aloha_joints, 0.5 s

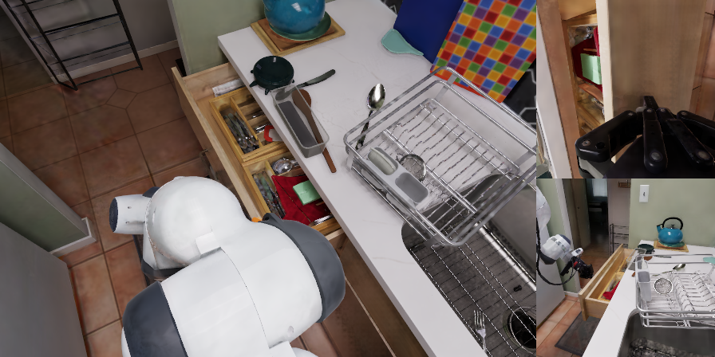R joints 14 29 17 -116 -70 115 53, 562 137 151, 34 -68 -65, -28 58 -76, 0. Camera 138 52 999, 53 1 -85, 0 -100 0
[0.244, 0.513, 0.305, -2.031, -1.215, 2.005, 0.922, 0.00]

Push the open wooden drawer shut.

[0.115, 0.490, 0.198, -2.046, -1.329, 2.155, 0.825, 0.00]
